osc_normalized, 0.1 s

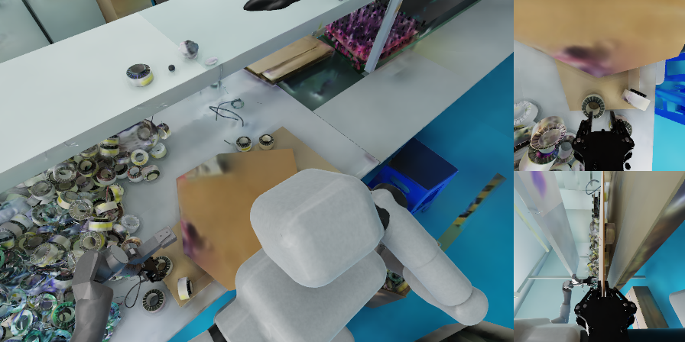R 152 -214 40, 85 53 0, 0 0 -100, 7. L 338 261 71, 1 -28 -96, -100 -1 -1, 40. Camera -50 166 1032, 42 -34 -84, -63 -78 0

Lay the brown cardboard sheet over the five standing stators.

[-0.059, -0.036, 0.009, 0.004, -0.004, 0.002, 0.32, -0.004, -0.007, -0.049, 0.000, 0.000, 0.000, -0.13]
